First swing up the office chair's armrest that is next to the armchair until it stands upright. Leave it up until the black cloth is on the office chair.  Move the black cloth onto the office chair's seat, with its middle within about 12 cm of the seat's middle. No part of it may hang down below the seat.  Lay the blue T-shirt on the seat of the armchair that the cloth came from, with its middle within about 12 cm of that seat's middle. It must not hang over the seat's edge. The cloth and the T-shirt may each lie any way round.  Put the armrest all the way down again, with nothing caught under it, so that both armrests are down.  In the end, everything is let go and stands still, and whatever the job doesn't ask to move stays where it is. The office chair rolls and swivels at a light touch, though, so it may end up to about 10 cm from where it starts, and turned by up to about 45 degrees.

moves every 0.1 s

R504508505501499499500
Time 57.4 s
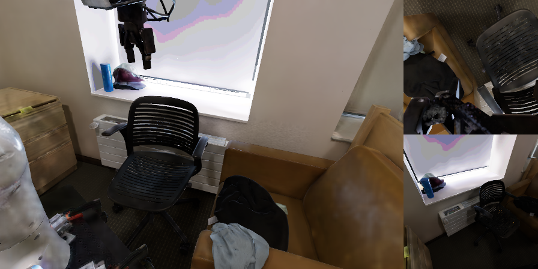C529 R457532403504600507430498572089e398463292

R508516509502497499500
R513528516503495498500
R517536521504493497500
R517534520504493497500
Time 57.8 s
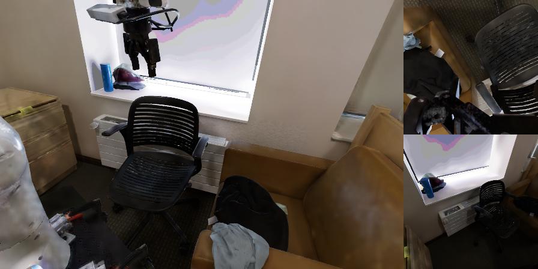C529 R460539407506599510429497570089e400462295

R518536521504493497500
R519535522505492497500
R520537523505492496500
R516528517504493497500
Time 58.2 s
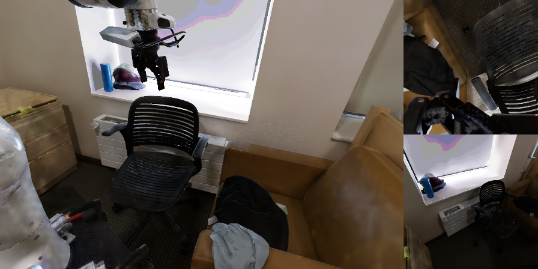C529 R465550414507599515425496566089e404461300

R517529518504493497500
R519530519504492497500
R521535522505491496500
R517529517504493497500
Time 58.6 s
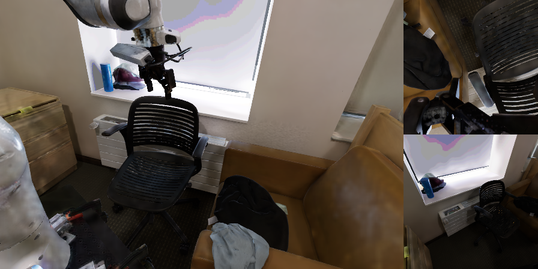C529 R469557418509598518421495562089e407459305

R517531518504493497500
R518531521504492497500
R519535523505492497500
R516528519504493497500
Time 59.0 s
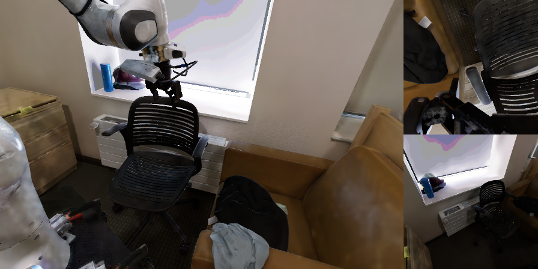C529 R474568424510597523418495557089e414459314

R516531520504493497500
R517532522504493497500
R519535524505492497500
R516528520504493498500
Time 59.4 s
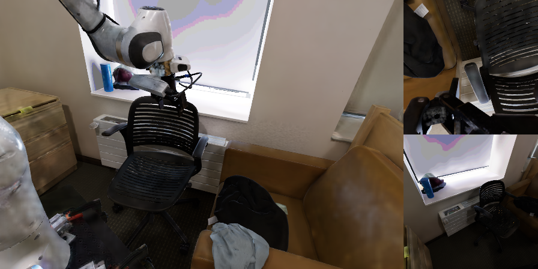C529 R478578429512596527414496552089e420459322

R517530521505493498500
R518530525505493498500
R520533528506492497500
R517527524505494498500
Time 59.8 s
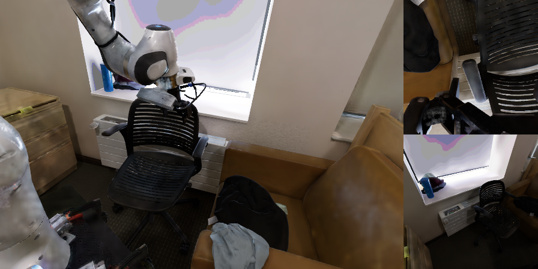C529 R482587433512594531411496546089e427462331

R519529525505494498500
R520531527505494497500
R522534530506493496500
R518528525504494497500
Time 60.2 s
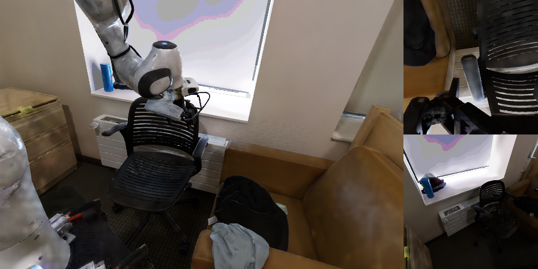C529 R486597439512593535409496541089e433466340

R520531525504494497500
R523532526505493497500
R526534528506493497500
R522528524505495497500
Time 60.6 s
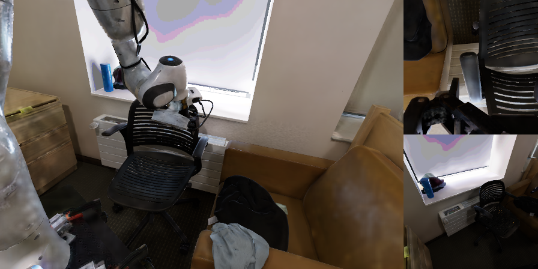C529 R490606444511591539407497536089e442472348

R523530525506495497500
R523532527506494497500
R524535529507493497500
R522528524505495497500
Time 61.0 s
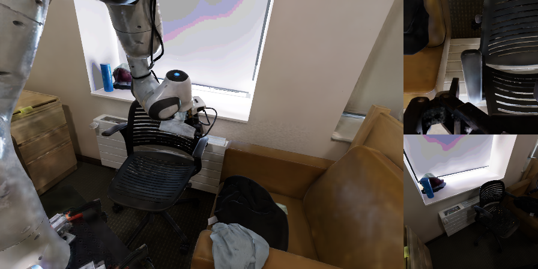C529 R494616449511590543405497531089e452480354

R522528524505495497500
R520526524505494496500
R519524524506494496500
R519522521505495496500
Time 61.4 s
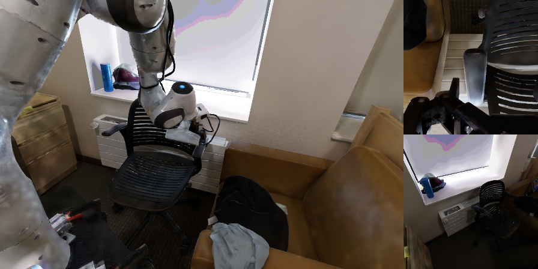C529 R498623454511588546404498527089e460487357

R517517517504496497500
R515513516504496497495
R513509515504496497495
R512507513504496497495
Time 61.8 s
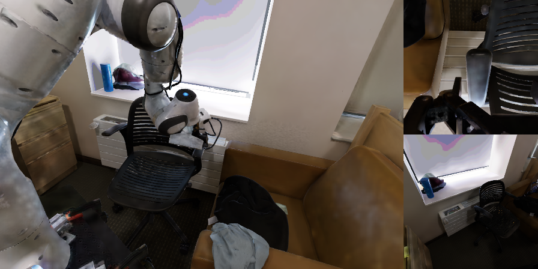C529 R501629457510587548403498525084e465494359

R511506511503496497500
R511506510503497497500
R511506510503497497500
R510506510503497497500
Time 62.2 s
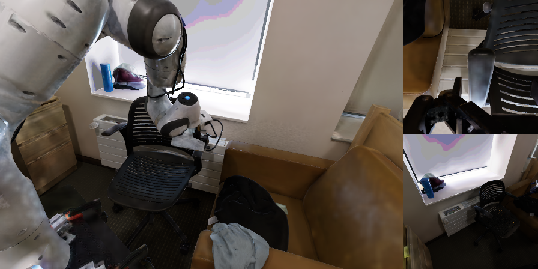C529 R502631459510586549403498523083e467497359

R509504509503497497500
R508501507503498498500
R508499506502498498500
R507498505502498498500
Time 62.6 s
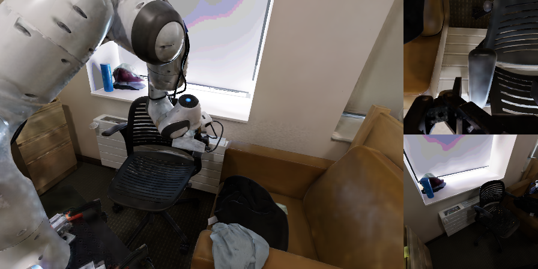C529 R503633460510586550403498523083e469499360

R507497505502498498500
R506497504502498498500
R505498503502498498500
R504499501
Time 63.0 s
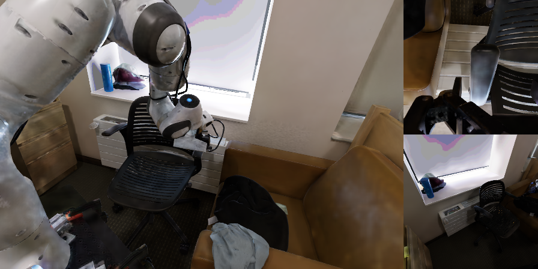C529 R504632461510585552402499521083e470500359

R502500501
hold
hold
hold
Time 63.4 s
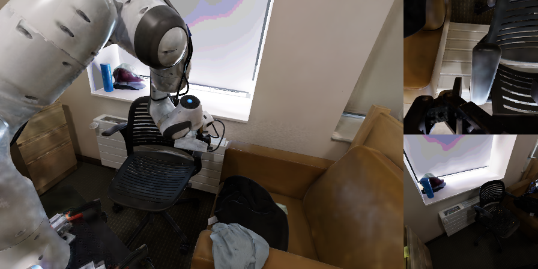C529 R504632461511585552402500520083e470501359

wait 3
R501510505
R502519510499500500500
R504531517
R506539522498499500500
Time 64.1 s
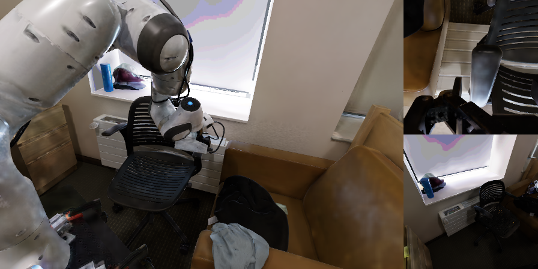C529 R505636463510585552402499520083e471504361

R507544525
R508546527497499500500
R508545527497499500500
R508543527497499501500
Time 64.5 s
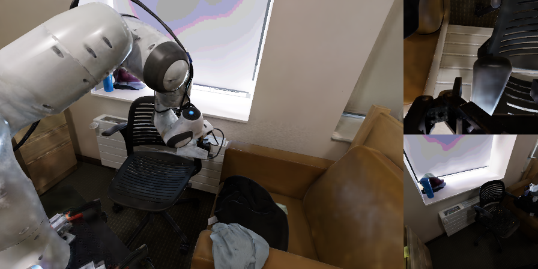C529 R506648469510585551402500519083e471516368

R507536525497499501500
R506531522497499501500
R505524518
R504518514
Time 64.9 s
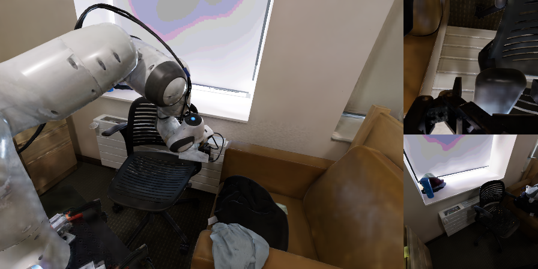C529 R508656474510586550402501518083e470524372

R502511510498500502460
R501506506498500502460
R501503504498500502460
R499502503498501502460
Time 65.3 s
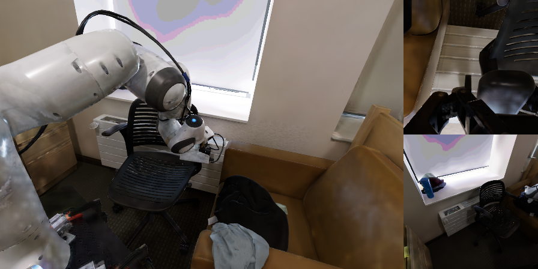C529 R508659476510586551402501518057e470528373

R498502502498501502460
R500502500498501501460
R500502500498501501460
R500502500498501501460
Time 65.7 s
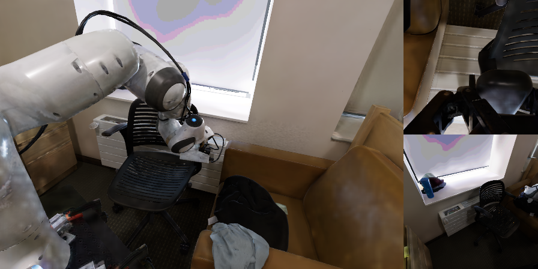C529 R508659476510586550402501517053e470528373

hold
R499502499
R499502498
R499502498
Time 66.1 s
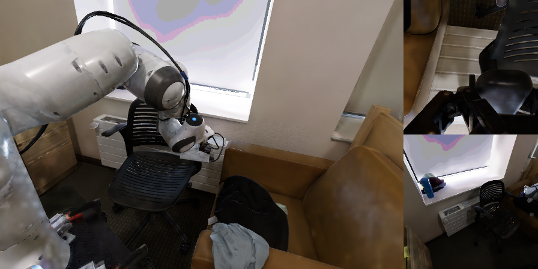C529 R508659477510586550402501518053e469528374

R499502498
R499502498
R499501498
R499501498
R499502498
R499502498
R497492494500502501490
R496483491501503501490
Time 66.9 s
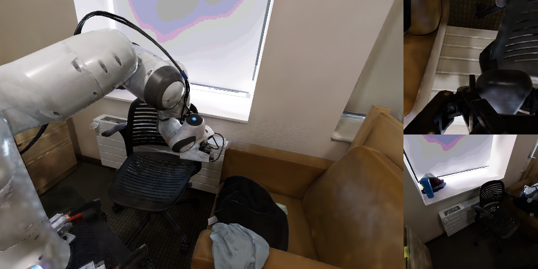C529 R509659477510586549402501518053e468527374

R494468487503506501490
R492453483505508500490
R491437482507511499490
R491425484508512498490
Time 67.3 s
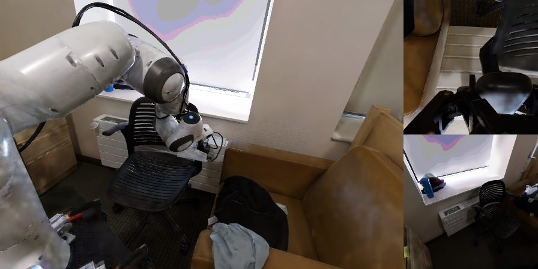C529 R507653474513585551403500525053e467522373

R493419491503511499490
R495418496498510501490
R498426503491507503490
R500433508487505504490
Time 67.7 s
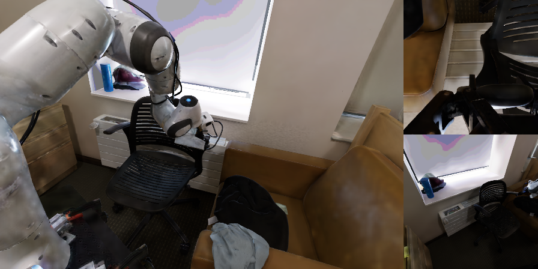C529 R507638475515588545405500532053e459508374

R502440513485503505490
R505447517485501505490
R506456521484500506490
R508462524484499506490
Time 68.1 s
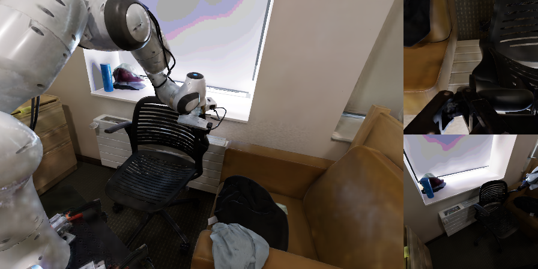C529 R508626478511596527407500536053e447503378

R509469526486498505490
R509475527489497504490
R509480526493497503490
R509483525495496502490
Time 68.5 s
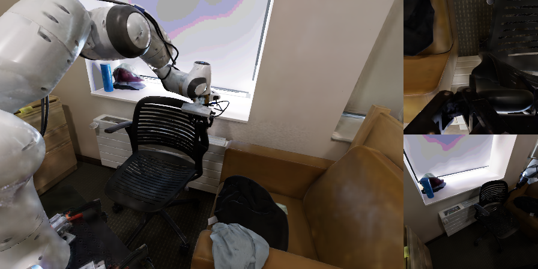C529 R509621482506599514407501537053e446508381

R508486522498497501490
R508488522499497501490
R508489522499497501490
R508489522499497502490
